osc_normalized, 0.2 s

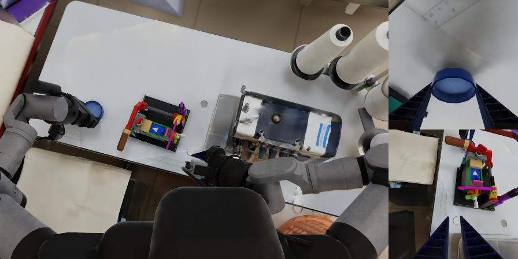R 240 4 140, 28 68 -67, 96 -20 20, 21. L 414 355 29, 15 -15 -98, 69 72 0, 72. Camera 145 -1 1159, 18 0 -98, 0 -100 0

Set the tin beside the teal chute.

[0.000, 0.000, 0.000, 0.000, 0.000, 0.000, 0.58, -0.035, -0.119, -0.005, 0.004, -0.001, -0.238, 0.40]
